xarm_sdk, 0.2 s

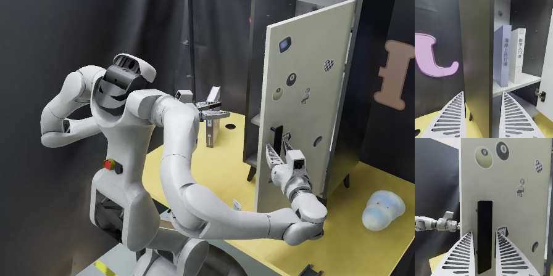R 248 -369 522, 65 76 0, 76 -65 0, 45. L 475 28 402, 88 -45 -14, -46 -89 -1, 76. Camera -846 -997 1404, 63 53 -56, 64 -77 0
right.set_servo_cartesian([248.0, -369.3, 522.4, 49.2, -89.9, 179.9])
right.set_gripper_position(315)
left.set_servo_cartesian([475.4, 27.6, 401.6, -177.4, -82.2, -29.7])
left.set_gripper_position(535)

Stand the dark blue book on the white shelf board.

right.set_servo_cartesian([248.0, -369.2, 522.3, 49.9, -89.8, 179.2])
right.set_gripper_position(327)
left.set_servo_cartesian([485.4, 72.1, 360.9, -179.5, -81.1, -21.3])
left.set_gripper_position(580)
